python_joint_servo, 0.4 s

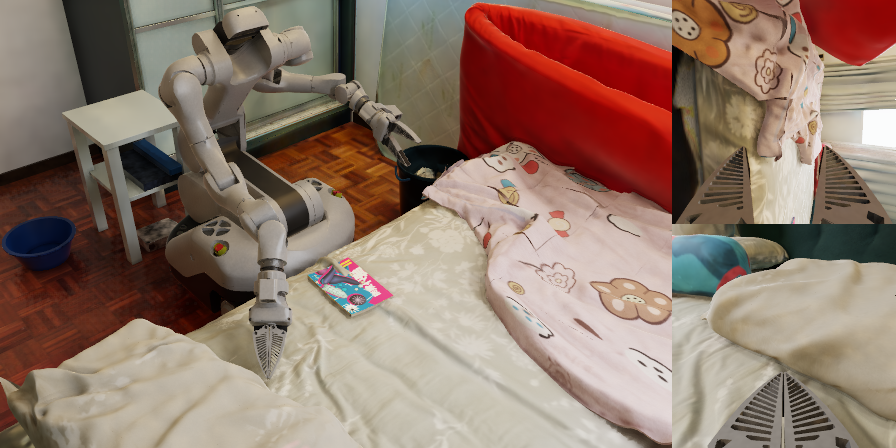R joints -26 6 16 -84 6 -43 -35, 722 -469 442, 64 -56 -53, -66 -75 -1, 0. L joints 109 -6 -55 -136 -131 40 19, 308 448 524, 93 1 -36, 36 0 93, 99. Camera 1585 -1026 1550, -62 55 -56, 66 75 0
right.servo_j([-0.447, 0.103, 0.287, -1.457, 0.104, -0.747, -0.607])
right.gripper.move(0.000)
left.servo_j([1.908, -0.102, -0.954, -2.366, -2.290, 0.697, 0.338])
left.gripper.move(0.099)

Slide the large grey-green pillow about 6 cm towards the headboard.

right.servo_j([-0.426, 0.016, 0.335, -1.413, 0.126, -0.759, -0.534])
left.gripper.move(0.100)
